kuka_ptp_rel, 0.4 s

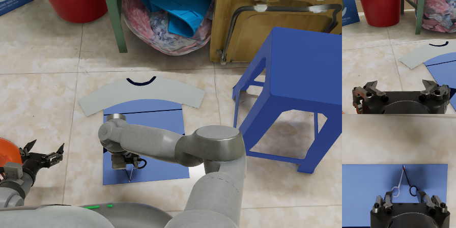R joints -13 74 -66 64 -56 25 -53, 380 -43 16, -1 0 -100, -5 100 0, 50. L joints 83 -74 -23 -93 -11 12 0, 435 214 138, 82 -13 -56, -17 -99 -2, 97. Camera 24 -187 1167, 44 -2 -90, -4 -100 0

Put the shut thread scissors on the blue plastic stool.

R: PTP_REL {A1 -0.17, A2 0.19, A3 -0.07, A4 -0.60, A5 -0.20, A6 0.11, A7 0.59}
R: GRIP(74.6)
